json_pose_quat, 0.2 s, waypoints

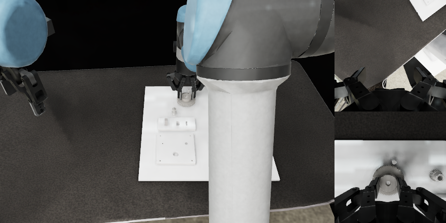R 614 -110 39, 0 0 -100, -7 -100 0, 31. L 326 254 311, 1 2 -100, -66 -75 -2, 85. Camera -117 6 717, 69 -5 -72, -7 -100 0
{"right": {"position": [0.614, -0.110, 0.039], "rotation": [0.000, 0.999, -0.035, 0.000], "gripper": 0.031}, "left": {"position": [0.326, 0.254, 0.311], "rotation": [0.009, -0.936, 0.352, 0.000], "gripper": 0.085}}

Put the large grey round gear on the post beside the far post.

{"right": {"position": [0.613, -0.109, 0.037], "rotation": [-0.002, 0.999, -0.034, 0.003], "gripper": 0.040}}
